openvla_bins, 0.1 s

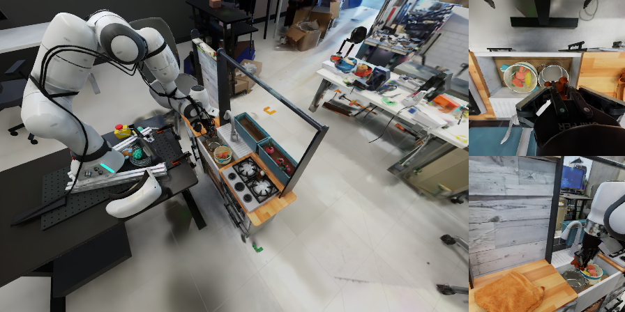R -171 -152 1135, 4 57 82, -55 -67 50, 22. Camera 995, -1 -59 -81

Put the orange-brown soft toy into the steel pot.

128 129 128 128 128 128 0
